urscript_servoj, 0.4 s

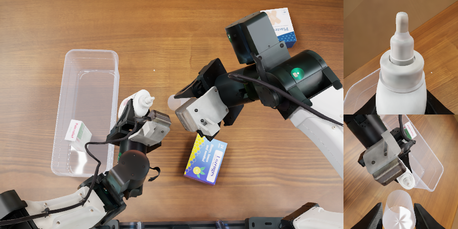R joints 31 82 81 -60 -35 -98, 236 2 277, 4 71 -71, 68 50 54, 29. L joints -53 74 8 53 -47 23, 271 101 152, 98 -7 -17, -15 -83 -54, 35. Camera 6 38 904, 31 -2 -95, -2 -100 1
servoj([0.5474, 1.4242, 1.4101, -1.0520, -0.6193, -1.7023]) # right
rq_move(177) # right
servoj([-0.9247, 1.2946, 0.1349, 0.9181, -0.8275, 0.4069]) # left
rq_move(161) # left

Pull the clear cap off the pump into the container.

servoj([0.5760, 1.4576, 1.4536, -1.0647, -0.5986, -1.6042]) # right
rq_move(192) # right
servoj([-0.6479, 0.9223, 0.2006, 0.5952, -0.4467, 0.4630]) # left
rq_move(177) # left
